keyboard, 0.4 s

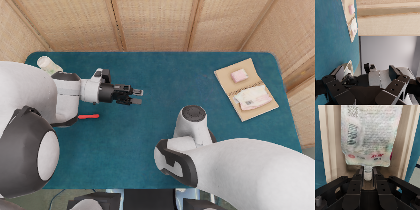R 105 826 92, -1 97 -24, 25 -23 -94, 14. L -62 668 287, 99 14 -9, 14 -99 -1, 85. Camera 864, 1 93 36, 100 -1 0

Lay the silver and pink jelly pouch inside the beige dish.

R> w1 z13
